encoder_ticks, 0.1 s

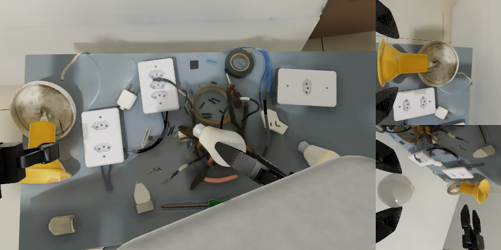R joints 0 -67 71 -133 85 30 0, 289 -49 200, 68 69 -26, -7 41 91, 58. L joints -48 84 -74 -128 115 29 49, 350 298 139, 37 -3 -93, -8 -100 0, 83. Camera 145 34 908, 26 -4 -96, -14 -99 0
2048,1282,2851,538,3016,2392,2049,58,1505,3002,1200,594,3352,2374,2604,83

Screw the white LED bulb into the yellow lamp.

2048,1282,2851,538,3016,2392,2049,17,1507,3004,1200,593,3349,2373,2604,84
